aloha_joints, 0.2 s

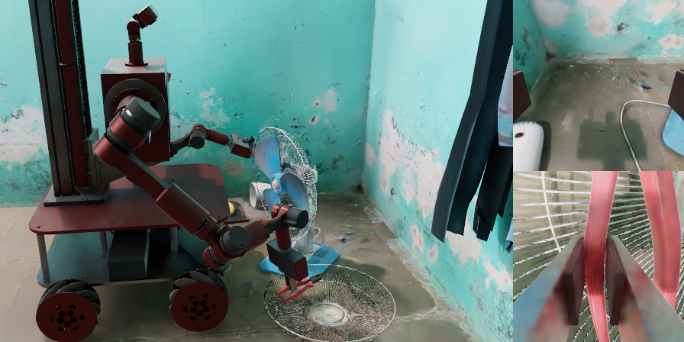R joints 138 -76 -145 -68 42 82 15, 468 -199 60, 18 8 -98, 43 -90 0, 12. L joints -66 -90 109 -140 24 51 -15, 464 417 322, 93 -2 -38, -2 -100 0, 92. Camera 133 -1769 1051, 13 93 -34, 99 -14 0
[-1.157, -1.563, 1.907, -2.438, 0.419, 0.885, -0.259, 1.00, 2.416, -1.331, -2.526, -1.193, 0.729, 1.427, 0.266, 0.13]

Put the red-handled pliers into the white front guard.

[-1.165, -1.561, 1.908, -2.440, 0.417, 0.896, -0.259, 1.00, 2.409, -1.334, -2.534, -1.165, 0.728, 1.398, 0.251, 0.00]
